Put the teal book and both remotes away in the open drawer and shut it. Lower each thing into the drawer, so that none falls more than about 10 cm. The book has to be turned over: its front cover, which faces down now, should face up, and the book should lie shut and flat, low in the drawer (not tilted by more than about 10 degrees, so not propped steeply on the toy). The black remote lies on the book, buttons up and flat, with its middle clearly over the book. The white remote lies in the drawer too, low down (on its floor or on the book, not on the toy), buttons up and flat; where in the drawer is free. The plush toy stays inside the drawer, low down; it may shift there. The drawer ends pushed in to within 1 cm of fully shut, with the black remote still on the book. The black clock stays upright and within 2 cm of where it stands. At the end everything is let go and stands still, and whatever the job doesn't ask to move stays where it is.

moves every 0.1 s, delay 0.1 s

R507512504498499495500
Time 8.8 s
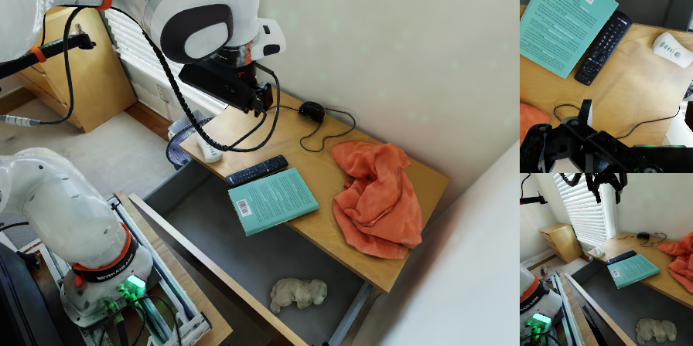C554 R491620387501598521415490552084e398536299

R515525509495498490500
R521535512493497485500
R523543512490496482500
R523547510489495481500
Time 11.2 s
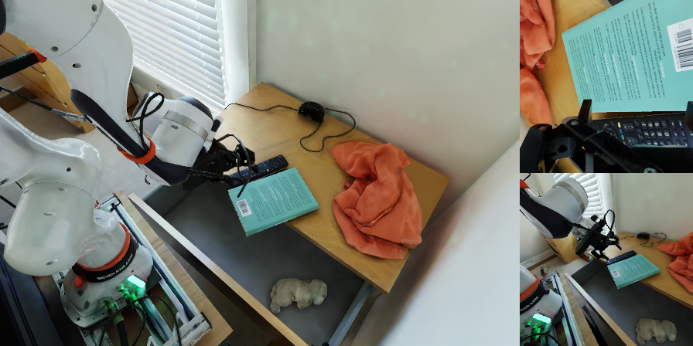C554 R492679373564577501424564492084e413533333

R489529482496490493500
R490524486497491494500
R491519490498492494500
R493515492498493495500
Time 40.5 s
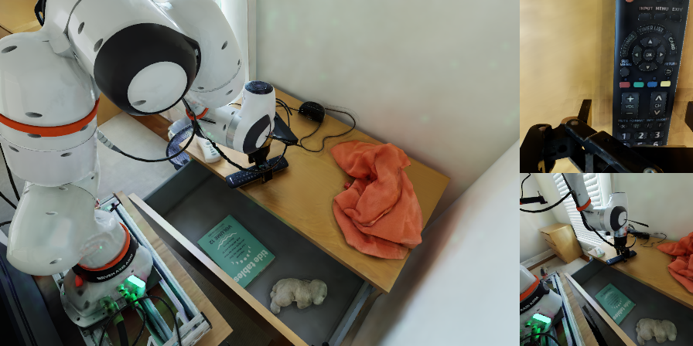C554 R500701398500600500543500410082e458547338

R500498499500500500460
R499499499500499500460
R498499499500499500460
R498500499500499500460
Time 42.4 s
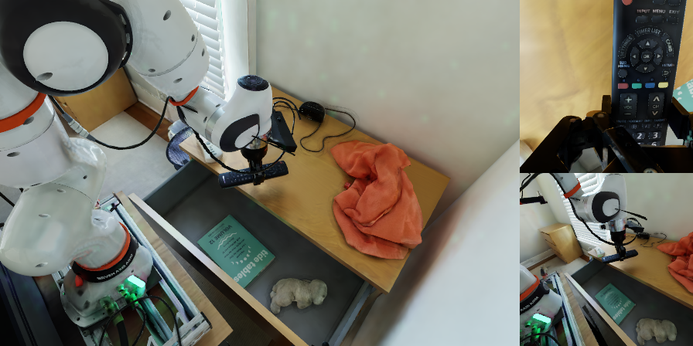C554 R497687382501600499519499402051e438537333

R487488453497520500490
R490492461498517501490
R492498461499518501490
R494504460500519502490
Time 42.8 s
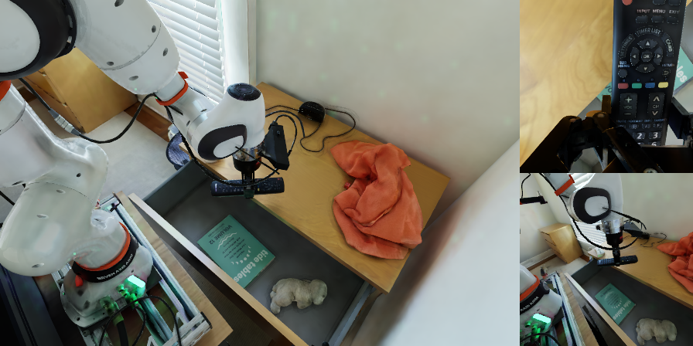C554 R493686370501600497501497400051e428534333

R496506466501517502490
R497514468502518503490
R498521471503519503490
R499522476503518503490
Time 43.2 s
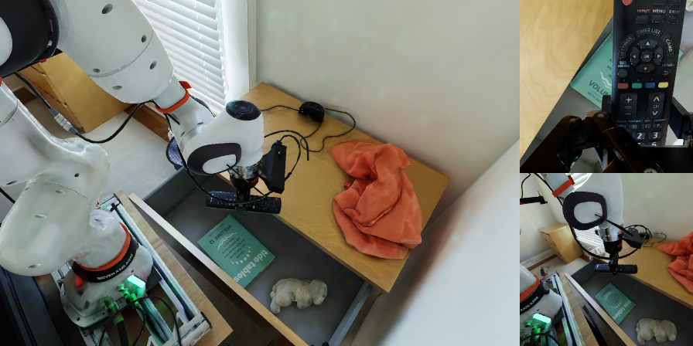C554 R491688359498600496486496401051e427534332

R497531481504520503490
R495538485505522503490
R495536491504519503490
R491541495503521502490
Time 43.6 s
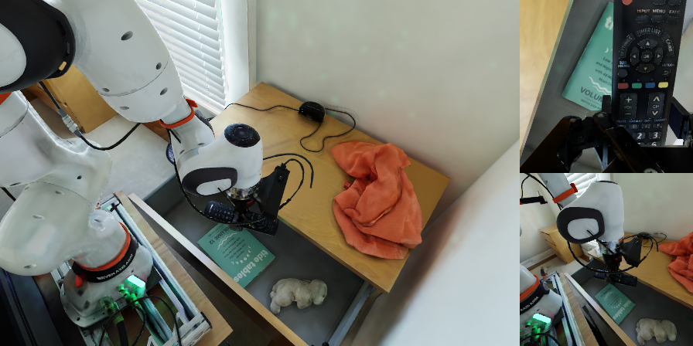C554 R488695350496600499468498405051e434535329

R488544499502523501490
R490536504502518500490
R486539508501518500490
R486542510500518499490
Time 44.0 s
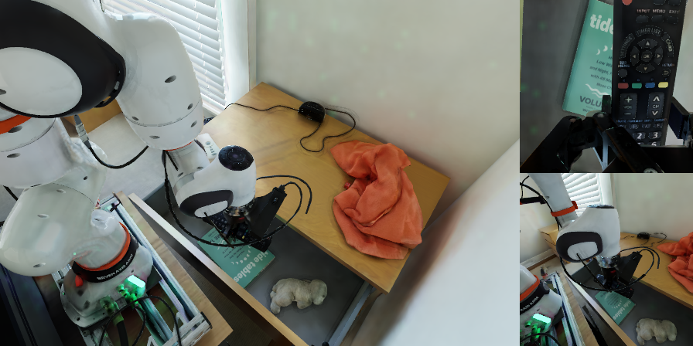C554 R484706348496600502449500414051e448540329

R488540509499516499490
R488546508498514499490
R491551505498513499490
R494556503498512499490
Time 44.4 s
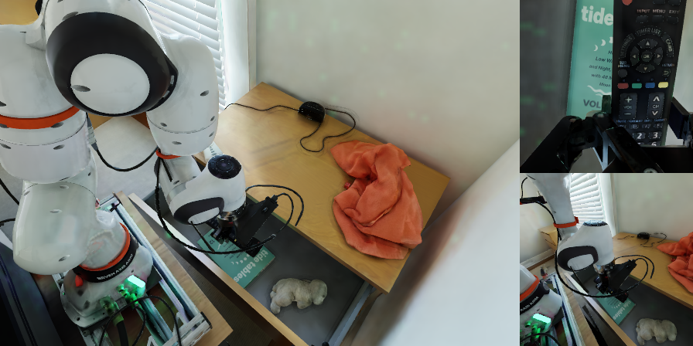C554 R479715350499600502437501422051e459548336

R498548502498509499490
R501552501498507500490
R504555501498506499490
R505557501498505499490
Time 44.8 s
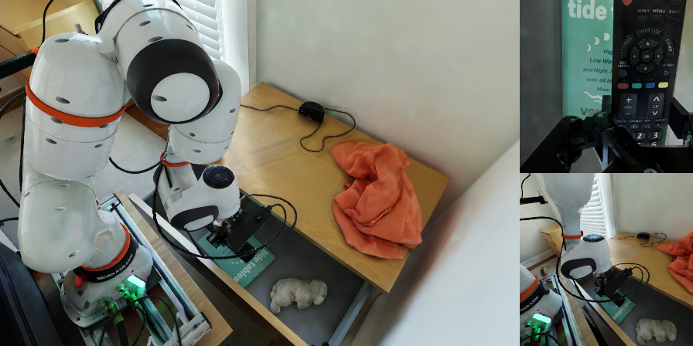C554 R477727351499600502432501426051e470560344

R504551500498504499490
R504548500498503500490
R505543500498503500490
R506539500498502499490
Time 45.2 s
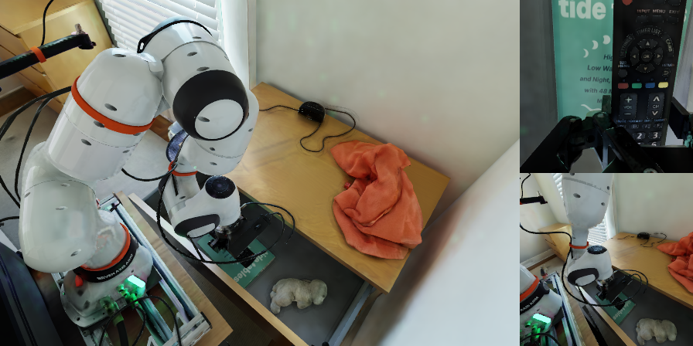C554 R477738352499600502431500428051e478571348

R506534499498502499490
R504530499
R504527498
R504524498
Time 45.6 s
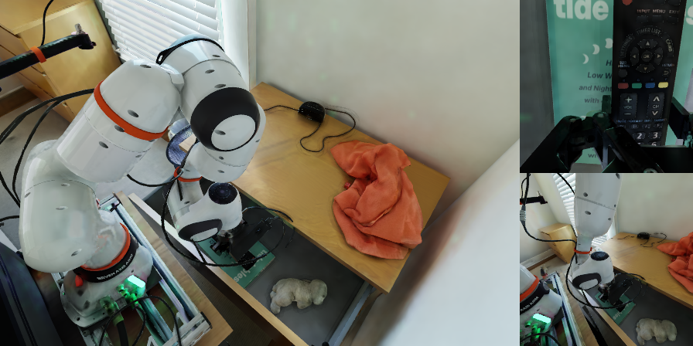C554 R477743352499600502431500428051e481578349

R504522498
R503521498
R503521498
R502518497
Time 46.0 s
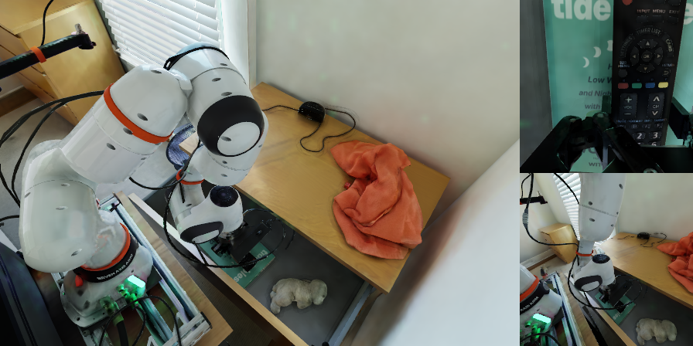C554 R478747353499600502431500428051e482582350

R502516497
R502513497
R502511497
R502510497
